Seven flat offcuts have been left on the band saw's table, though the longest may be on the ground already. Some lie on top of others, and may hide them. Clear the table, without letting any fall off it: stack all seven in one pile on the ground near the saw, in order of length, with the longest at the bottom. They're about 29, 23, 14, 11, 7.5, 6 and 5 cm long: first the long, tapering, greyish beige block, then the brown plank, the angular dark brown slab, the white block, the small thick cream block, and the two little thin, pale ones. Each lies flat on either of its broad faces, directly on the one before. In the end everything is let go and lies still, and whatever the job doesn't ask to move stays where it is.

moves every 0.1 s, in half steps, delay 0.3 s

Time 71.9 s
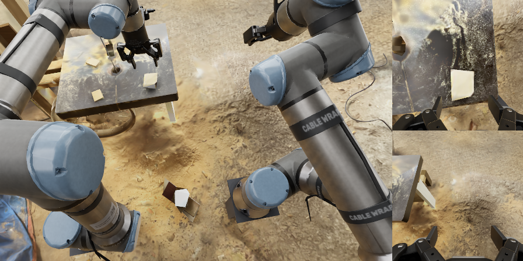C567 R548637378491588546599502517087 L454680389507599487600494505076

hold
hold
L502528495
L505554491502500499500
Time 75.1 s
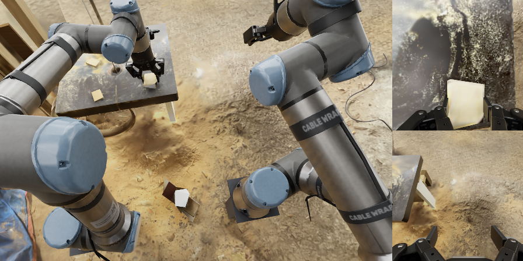C567 R548637378491588546599502517087 L456699387508599488600493505053

L526458345504494505490
L532514317504492505490
L537562306505492507490
L535612318505492507490
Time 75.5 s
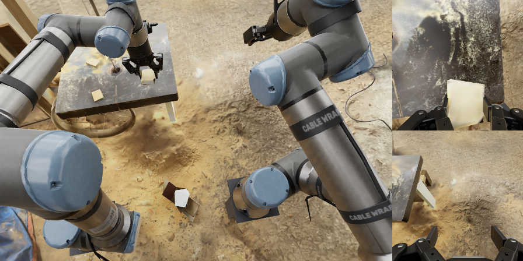C567 R548637378491588546599502517087 L456688382507599489600493506053

L534646331505492507490
L532674349504494505490
L530690365504494505490
L528702377504494505490
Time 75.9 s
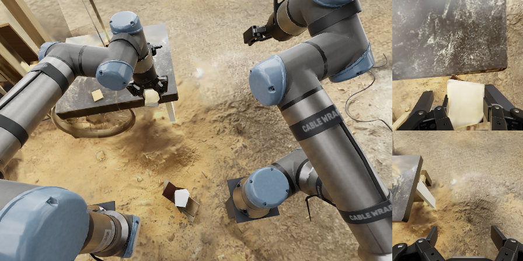C567 R548637378491588546599502517087 L461694360506599491599495510053

L527708384504494505490
L526712388502494506490
L527714390502492506490
L525714391502492506490
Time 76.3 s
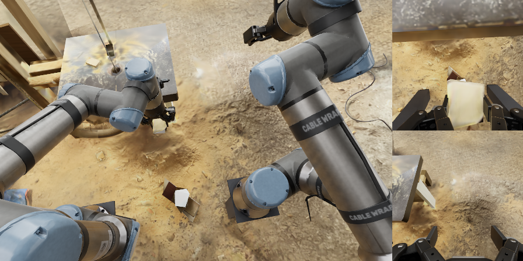C567 R548637378491588546599502517087 L465716343504600493599497512053

L525714391504492505490
L524714389504492505490
L524712389504494505490
L524712389504494505490
